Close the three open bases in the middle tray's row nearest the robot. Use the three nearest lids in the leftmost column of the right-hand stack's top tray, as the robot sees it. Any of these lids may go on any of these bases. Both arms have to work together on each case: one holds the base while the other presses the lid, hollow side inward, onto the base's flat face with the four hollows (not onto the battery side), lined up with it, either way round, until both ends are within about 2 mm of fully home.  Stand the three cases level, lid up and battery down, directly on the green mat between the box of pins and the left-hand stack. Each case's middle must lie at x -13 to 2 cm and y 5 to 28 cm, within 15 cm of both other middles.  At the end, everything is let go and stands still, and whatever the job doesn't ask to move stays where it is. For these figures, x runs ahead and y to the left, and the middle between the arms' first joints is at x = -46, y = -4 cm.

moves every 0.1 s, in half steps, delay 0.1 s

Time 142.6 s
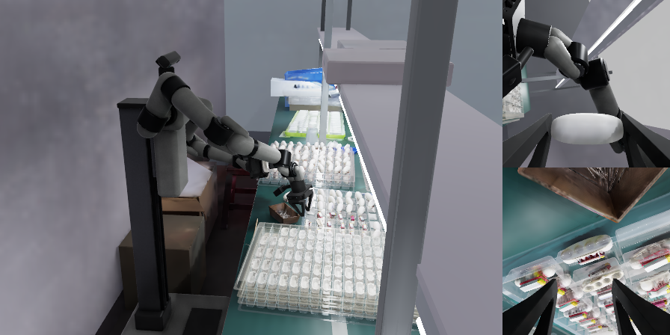C520 R552699664527596496550490586045e473605625 L515661699545466417489406532058e420658779

R496488500488466501500
R494490501488464501500
R500496498490470501500
R504502496492476501500
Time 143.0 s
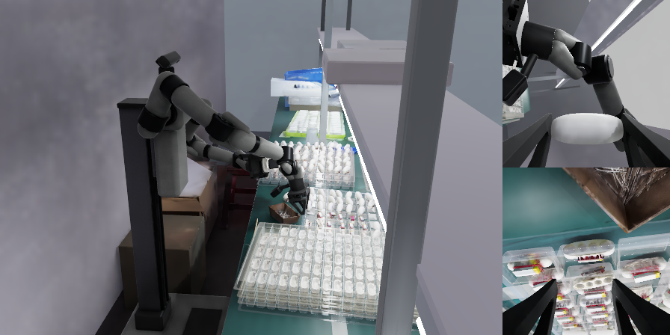C520 R551698664527596495525498597045e475602627 L515661699545466417489406532058e420658779

R508508497494486499500
R510510499498494498500
R506512501
R504510500
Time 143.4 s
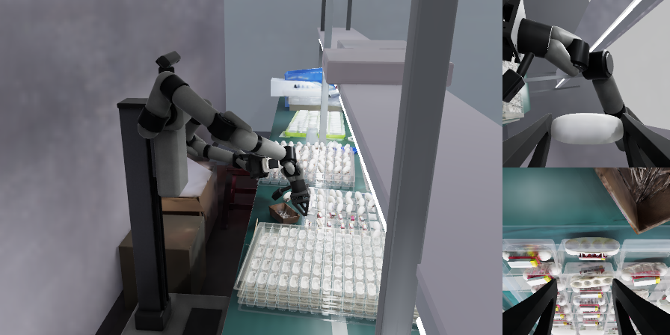C520 R553699663528596495518500598045e476603630 L515661699545466417489406532058e420658779

R504512502
R504512500
R504510500
R502508502
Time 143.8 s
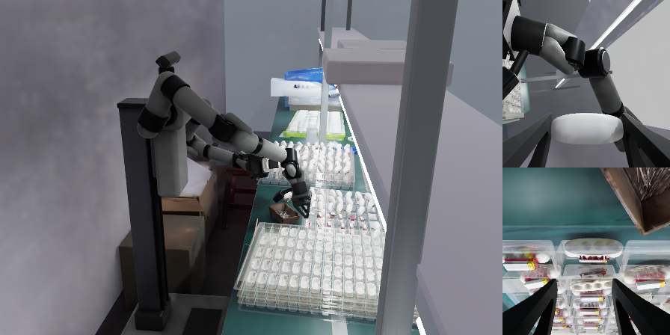C520 R554701663528596495518500598045e476604631 L515661699545466417489406532058e420658779

hold
hold
hold
hold
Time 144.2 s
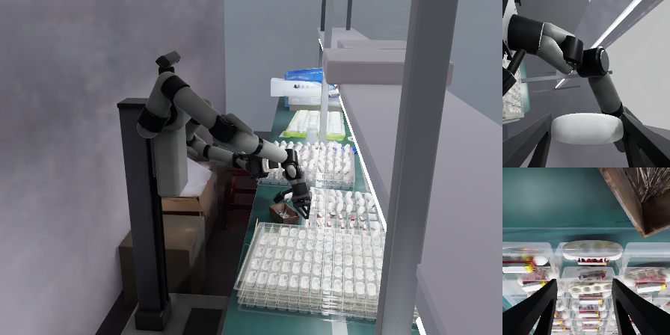C520 R554702663528596495518500598045e477606633 L515661699545466417489406532058e420658779

hold
R508514503
R515526507500498500500
R507524511
R503522512
R509518505
